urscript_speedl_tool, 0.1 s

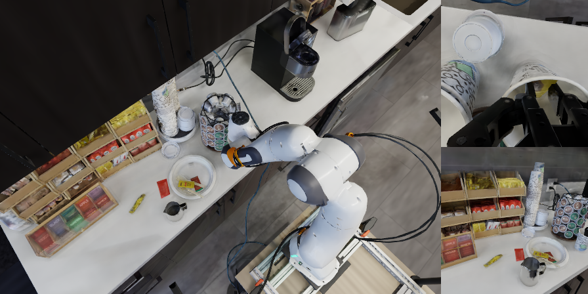R 71 1261 573, 0 100 -1, -66 -1 -76, 23. Camera 1344, 0 90 44, 100 0 0

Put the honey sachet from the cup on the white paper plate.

speedl(in_tool([0.002, 0.001, -0.067, 0.00, 0.00, 0.00]), a=5)
rq_move(255)
